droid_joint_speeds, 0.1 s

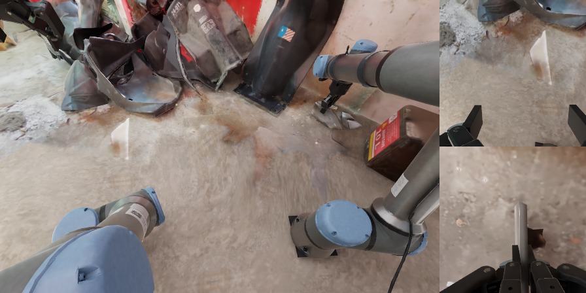R joints -99 -113 -99 -63 94 -43, 547 -554 69, -9 7 -99, 54 -83 -11, 7. L joints -67 -60 -90 -99 99 21, 324 388 513, 25 27 -93, 10 -96 -25, 87. Camera -110 6 749, 56 -5 -83, -4 -100 3

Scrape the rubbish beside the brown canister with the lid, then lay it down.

[-0.03, -0.06, 0.08, 0.07, -0.15, 0.13, 1.00, 0.00, 0.00, 0.00, 0.00, 0.00, 0.00, 0.00]
